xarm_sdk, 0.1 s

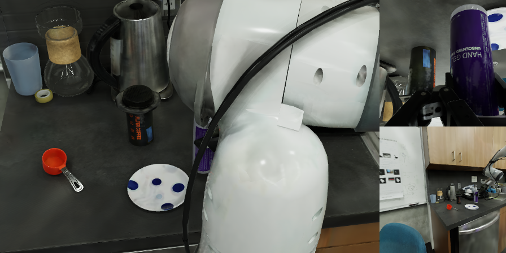R 480 -21 125, 33 67 -66, -90 43 -1, 46. Camera -303 104 831, 75 -9 -65, -12 -99 0
arm.set_servo_cartesian([480.5, -21.0, 124.8, -179.0, 48.6, -114.7])
arm.set_gripper_position(443)

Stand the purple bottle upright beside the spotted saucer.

arm.set_servo_cartesian([480.6, -26.0, 107.8, -179.8, 47.7, -110.8])
arm.set_gripper_position(63)
